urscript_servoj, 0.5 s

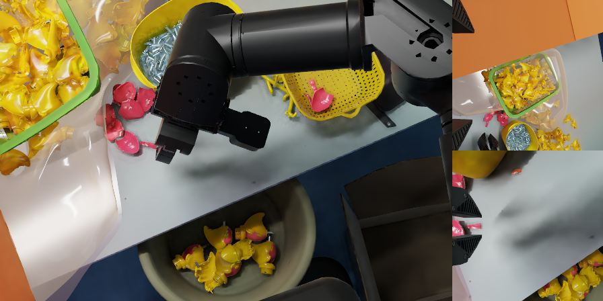R joints -96 -17 107 -85 57 -60 30, 425 26 67, 14 20 -97, -82 58 0, 25. L joints -25 138 12 -95 141 79 -3, 371 345 524, 52 -15 -84, -26 -97 2, 108. Camera 150 16 1026, 23 -8 -97, -34 -94 0
servoj([-1.6779, -0.2965, 1.8669, -1.4757, 0.9986, -1.0404, 0.5241]) # right
rq_move(195) # right
servoj([-0.4379, 2.4018, 0.2032, -1.6645, 2.4555, 1.3861, -0.0601]) # left
rq_move(0) # left

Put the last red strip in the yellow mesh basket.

servoj([-1.6482, -0.1578, 1.8947, -1.2830, 1.0557, -1.0790, 0.4242]) # right
rq_move(197) # right
